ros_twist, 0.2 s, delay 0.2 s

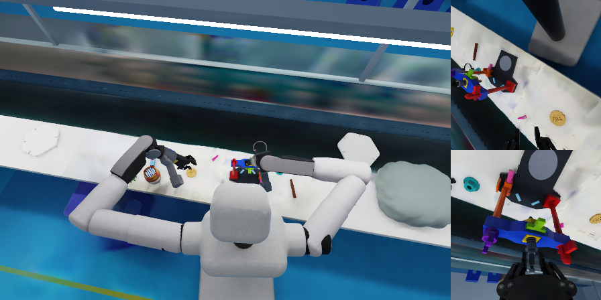R 401 -51 235, 47 16 -87, -32 95 0, 21. L 364 233 244, 12 -48 -87, -37 79 -49, 27. Camera -113 34 1297, 47 3 -88, 2 -100 -2

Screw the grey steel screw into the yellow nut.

right_twist: {linear: {x: -0.003, y: 0.001, z: -0.002}, angular: {x: 0.00, y: 0.01, z: 0.78}}
right_gripper: {position: 0.022}
left_twist: {linear: {x: 0.000, y: 0.000, z: 0.000}, angular: {x: 0.00, y: 0.00, z: 0.00}}
left_gripper: {position: 0.028}
